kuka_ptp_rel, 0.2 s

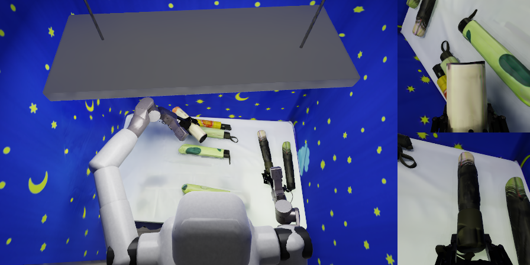R joints -44 9 18 -123 1 21 9, 336 -359 26, 84 -9 -53, 0 -99 17, 42. L joints -87 20 110 -45 -22 -46 -45, 555 21 131, 0 -67 -74, -50 64 -58, 56. Camera -12 22 1142, 47 -2 -88, -6 -100 -1

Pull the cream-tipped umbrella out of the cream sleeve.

R: PTP_REL {A1 0.07, A2 -0.38, A3 0.41, A4 0.46, A5 1.16, A6 -0.59, A7 0.53}
R: GRIP(24.9)
L: GRIP(41.2)
